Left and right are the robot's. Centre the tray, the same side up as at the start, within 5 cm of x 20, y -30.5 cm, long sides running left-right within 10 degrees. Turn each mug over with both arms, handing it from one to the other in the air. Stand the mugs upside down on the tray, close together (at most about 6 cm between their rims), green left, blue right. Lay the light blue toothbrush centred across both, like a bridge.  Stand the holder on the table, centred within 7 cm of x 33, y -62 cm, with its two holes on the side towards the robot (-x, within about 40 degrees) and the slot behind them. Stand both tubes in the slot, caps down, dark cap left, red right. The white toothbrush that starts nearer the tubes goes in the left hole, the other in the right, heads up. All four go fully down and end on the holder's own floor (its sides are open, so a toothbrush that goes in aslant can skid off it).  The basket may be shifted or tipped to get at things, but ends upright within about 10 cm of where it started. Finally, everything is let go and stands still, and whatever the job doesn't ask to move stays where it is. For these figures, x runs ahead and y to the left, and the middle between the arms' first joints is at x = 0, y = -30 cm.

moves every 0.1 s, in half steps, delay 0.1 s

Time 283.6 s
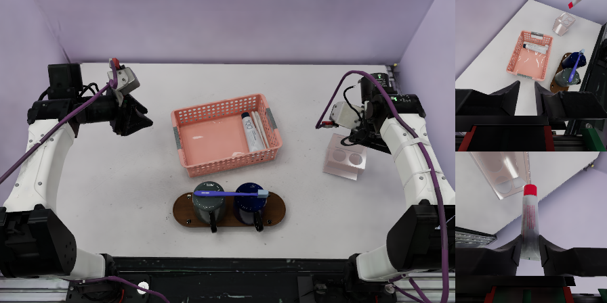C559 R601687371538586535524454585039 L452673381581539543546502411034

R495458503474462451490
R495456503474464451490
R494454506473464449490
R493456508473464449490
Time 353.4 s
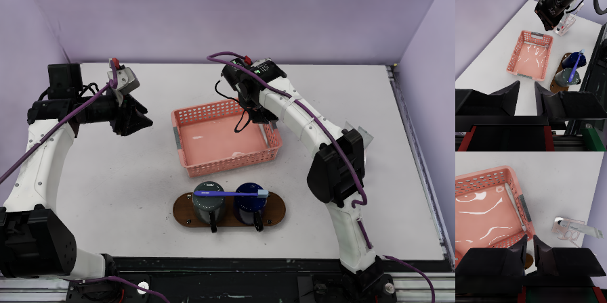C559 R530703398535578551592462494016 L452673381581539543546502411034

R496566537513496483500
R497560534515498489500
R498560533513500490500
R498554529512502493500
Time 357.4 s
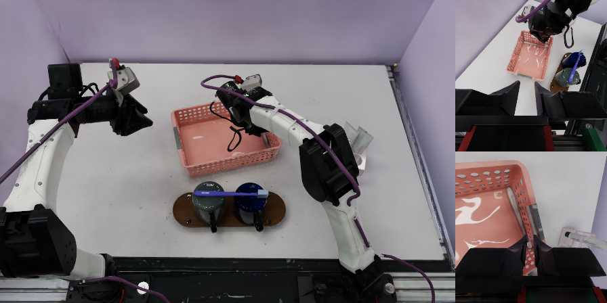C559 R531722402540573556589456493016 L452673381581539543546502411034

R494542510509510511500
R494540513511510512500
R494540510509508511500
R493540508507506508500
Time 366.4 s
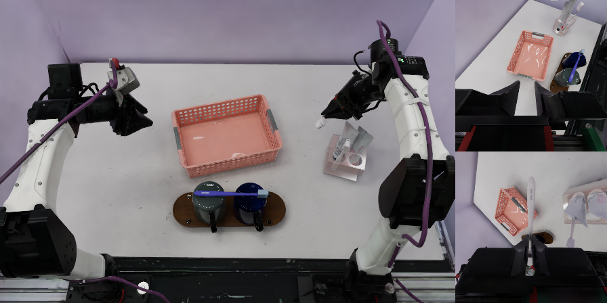C559 R566683389468586540566550444008 L452673381581539543546502411034

R583448500501526522492
R591458493499530522492
R592470488494530522492
R583482484490528519492
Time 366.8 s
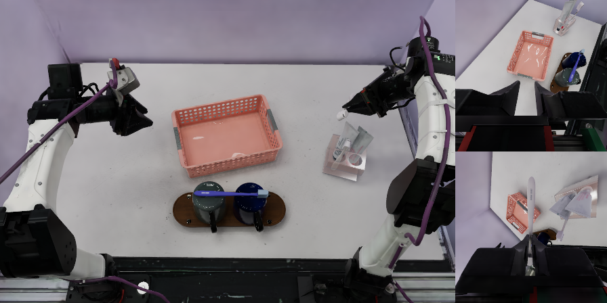C559 R578677387464583543550556435008 L452673381581539543546502411034

R583486475489530520492
R582488466489532520492
R567488468491528517492
R563492457489530520492
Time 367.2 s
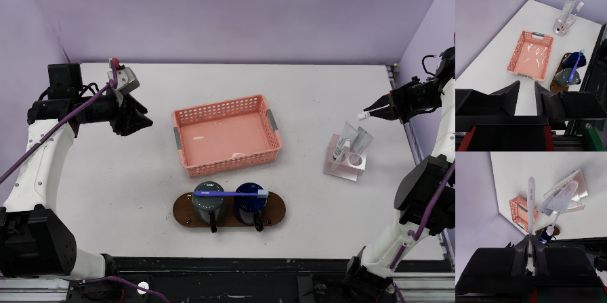C559 R591676382462582543533555424008 L452673381581539543546502411034

R557496446485532522492
R550498434482536529492
R546498425480540530492
R527492427483540531492
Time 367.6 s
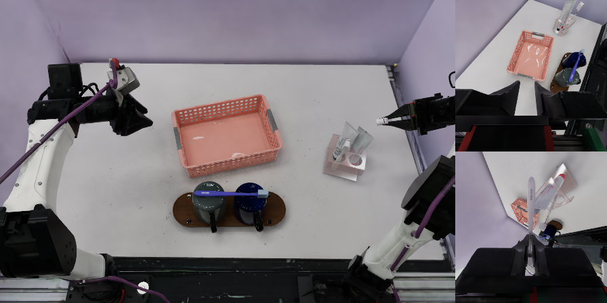C559 R599678374457581541512550414008 L452673381581539543546502411034

R510486429486538531492
R498484441485536534492
R491484449485536539492
R486486464485534541492
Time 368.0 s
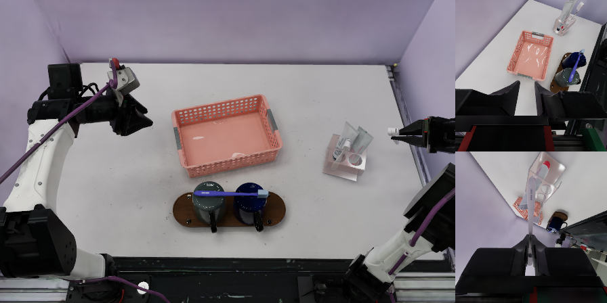C559 R600678365451577542489542410008 L452673381581539543546502411034

R480486474486532543492
R476480491487528545492
R471476503489526548492
R472472516488524551492
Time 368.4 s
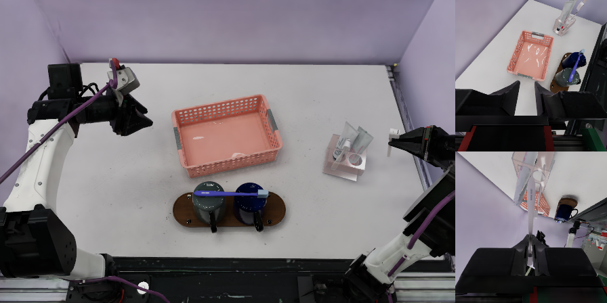C559 R596678362441569542470530409008 L452673381581539543546502411034

R471472526487522554492
R473488529488518544492
R475508528491512536492
R483518522492510526492
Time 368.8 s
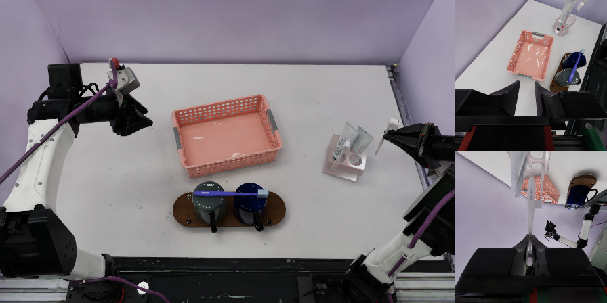C559 R591676365430557544457516411008 L452673381581539543546502411034

R493522520496508514492
R501520518500506507492
R502520515
R501520513
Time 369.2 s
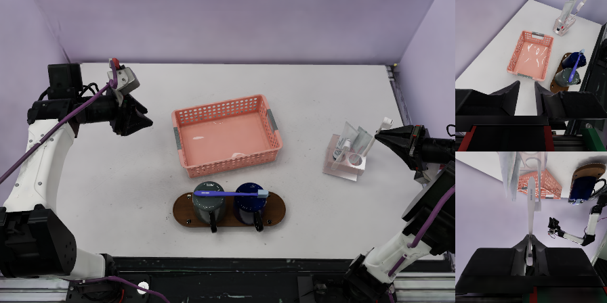C559 R590679367429555544455513412008 L452673381581539543546502411034

R500520512
R500520512
R502516511
R503510510
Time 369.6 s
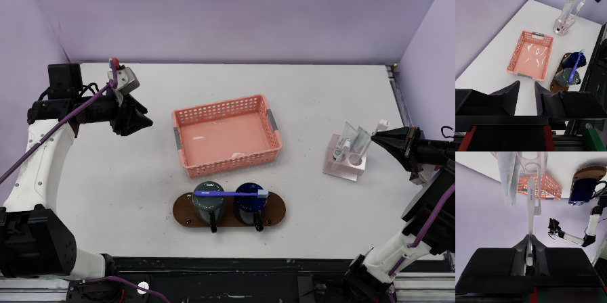C559 R589682368429554544455512412008 L452673381581539543546502411034

R504504507
R505502504
R505500504
R504500502
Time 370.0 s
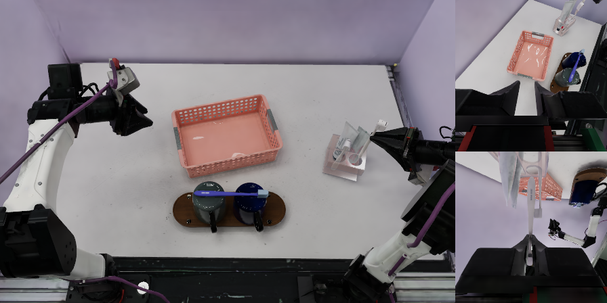C559 R589683368429555544455512412008 L452673381581539543546502411034

R504498502
R504500502
hold
hold
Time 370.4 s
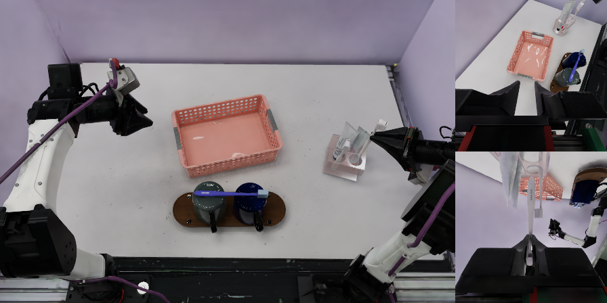C559 R589683368429554545454513412008 L452673381581539543546502411034

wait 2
R502506499501500502492
R502514499502500503492
R502520499
R503524501
